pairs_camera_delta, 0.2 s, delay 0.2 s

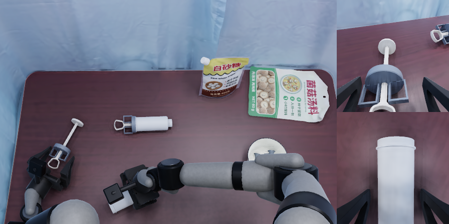R -106 242 1131, -38 53 76, -45 -82 35, 63. L -321 128 1167, 39 -75 53, 92 36 -16, 76. Camera 1166, 0 -39 -92

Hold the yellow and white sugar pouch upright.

R: position x=+66 y=-71 z=-42 rotation rx=+2.2 ry=+1.1 rz=+5.3 grip=+1 | L: position x=+23 y=-44 z=-78 rotation rx=+6.6 ry=-5.4 rz=+9.8 grip=+1
